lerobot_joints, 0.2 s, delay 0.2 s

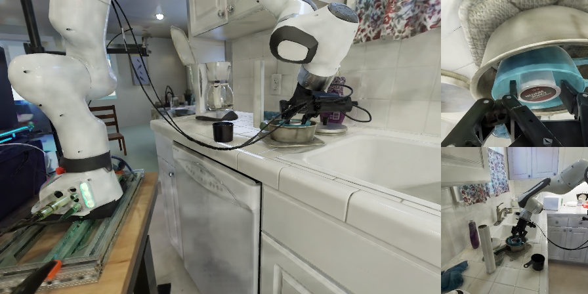R joints -21 23 15 -107 39 122 -114, 633 54 62, 6 62 -78, -100 10 0, 47. Camera 285 -617 198, 13 95 -28, 99 -15 -3
{"j1.pos": -21.1, "j2.pos": 23.2, "j3.pos": 15.2, "j4.pos": -106.9, "j5.pos": 39.3, "j6.pos": 121.6, "j7.pos": -113.6, "grip.pos": 57}

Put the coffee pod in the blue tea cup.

{"j1.pos": -20.9, "j2.pos": 23.2, "j3.pos": 15.1, "j4.pos": -106.9, "j5.pos": 39.4, "j6.pos": 121.8, "j7.pos": -113.4, "grip.pos": 75}
